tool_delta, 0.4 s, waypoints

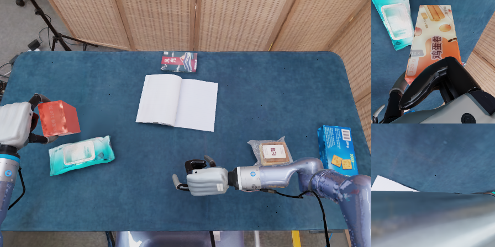R 23 701 144, -26 87 42, -86 -1 -52, 97, tips -34 68 137, -44 152 145, -40 75 88, -58 70 83, -71 71 70. L -350 574 240, 37 83 42, -19 -38 91, 81, tips 5 79 134, 18 150 147, 25 77 92, 37 78 76, 51 81 63. Camera 833, 1 93 38, 100 -1 0

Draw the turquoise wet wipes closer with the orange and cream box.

R500500501500500500506t500501500i500499500 L501521536502526523455t500500500i500500500
